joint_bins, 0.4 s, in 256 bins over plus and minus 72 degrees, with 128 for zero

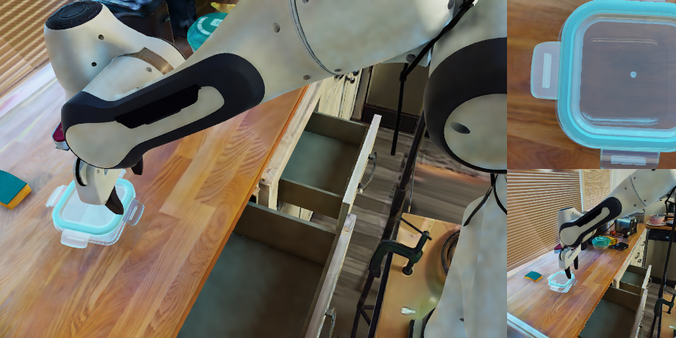R joints 6 6 -9 -116 0 124 33, 577 -31 307, 0 0 -100, 16 -99 0, 85. Camera 207 363 928, 22 -62 -75, -94 -34 0

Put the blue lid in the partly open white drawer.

128 128 128 128 128 128 128 255
